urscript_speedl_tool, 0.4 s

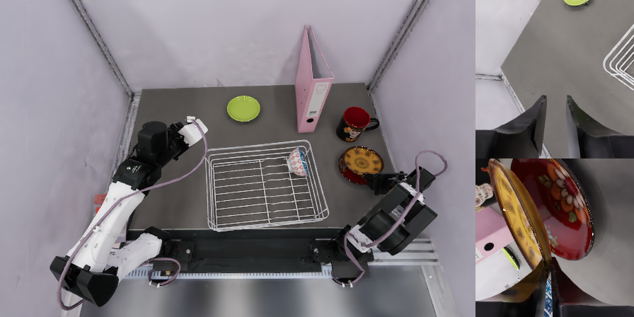R 455 894 411, 1 70 71, -1 71 -70, 6. L -198 679 456, 33 46 82, 61 56 -56, 24. Camera 964, -3 88 48, 100 3 0

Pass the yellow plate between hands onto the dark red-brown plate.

speedl(in_tool([-0.006, 0.047, 0.050, 0.09, -0.03, -0.06]), a=5) # right
rq_move(255) # right
speedl(in_tool([-0.002, 0.002, 0.001, 0.00, -0.01, 0.00]), a=5) # left
rq_move(187) # left
